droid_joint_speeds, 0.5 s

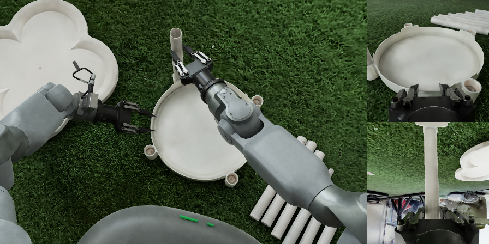R joints -16 78 -53 59 -130 -7 -5, 599 194 226, 61 72 -34, -77 64 -1, 28. L joints 30 -56 40 -27 -37 -38 53, 434 217 36, 23 -79 -57, -96 -28 0, 42. Camera 120 20 1244, 27 9 -96, 31 -95 0

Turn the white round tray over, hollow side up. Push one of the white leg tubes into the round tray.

[0.00, 0.00, 0.00, 0.00, 0.00, 0.00, 0.00, 1.00, 0.00, -0.01, 0.00, 0.02, 0.00, -0.01, 0.01, 0.57]
